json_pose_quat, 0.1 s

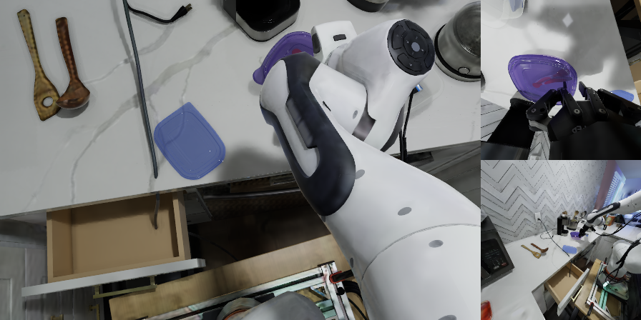R 424 -228 72, 31 16 -94, -68 73 -10, 35. Camera 136 -28 763, 26 -7 -96, -26 -96 0
{"arm": {"position": [0.424, -0.228, 0.072], "rotation": [0.177, -0.370, 0.912, 0.018], "gripper": 0.035}}

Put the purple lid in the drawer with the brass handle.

{"arm": {"position": [0.425, -0.222, 0.069], "rotation": [0.179, -0.371, 0.911, 0.021], "gripper": 0.034}}
